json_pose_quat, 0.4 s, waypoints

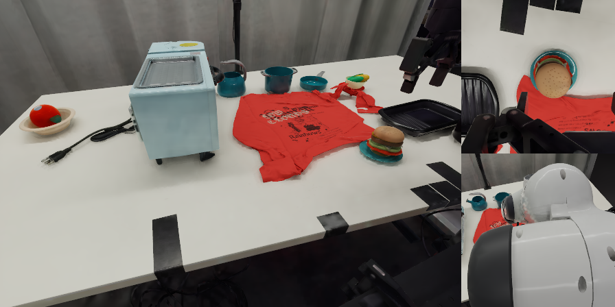R 415 -168 186, -5 1 -100, 0 100 1, 88. Camera 137 378 391, 73 -28 -62, -38 -93 -3
{"arm": {"position": [0.415, -0.168, 0.186], "rotation": [0.027, 0.001, -1.000, -0.007], "gripper": 0.088}}

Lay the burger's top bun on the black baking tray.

{"arm": {"position": [0.434, -0.176, 0.091], "rotation": [0.035, -0.017, -0.998, -0.058]}}
